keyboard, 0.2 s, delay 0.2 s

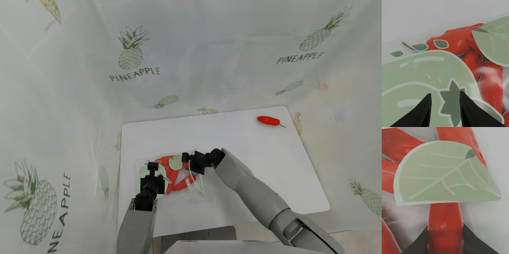R -15 933 277, -67 74 5, 7 0 100, 30. L -155 883 210, 4 77 64, 100 1 -7, 31. Base. Camera 964, 0 88 47, 100 0 0

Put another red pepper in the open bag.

R> r1 w1 x30 L> x1
